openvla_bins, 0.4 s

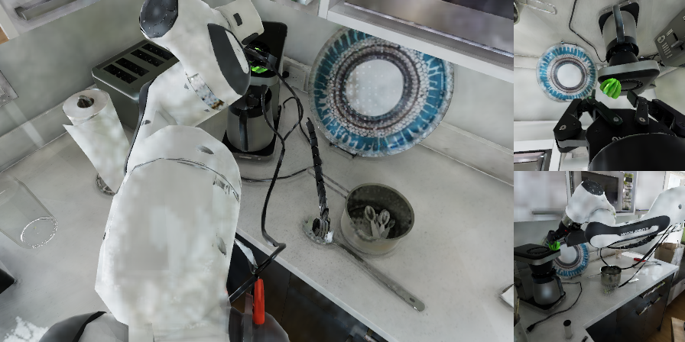R -6 -255 754, 37 -12 92, -88 -37 30, 74. Camera 823, 0 -63 -78

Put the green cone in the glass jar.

133 125 140 128 128 128 215
